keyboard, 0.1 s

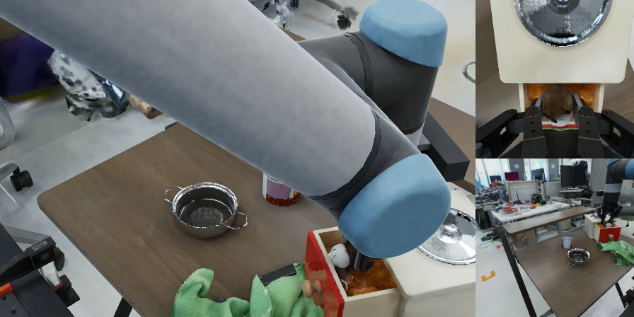R 146 517 460, -1 100 0, 22 0 -97, 34. Camera 634, 0 64 77, 100 0 0

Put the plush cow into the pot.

> r6
